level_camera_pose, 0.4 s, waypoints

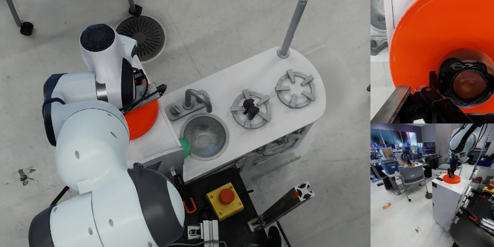R -159 1273 490, 3 100 0, -90 3 -44, 60. Camera 1308, 0 95 32, 100 0 0
R460818372503600500410503456060

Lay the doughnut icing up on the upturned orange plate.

R459819371500600500410500456020
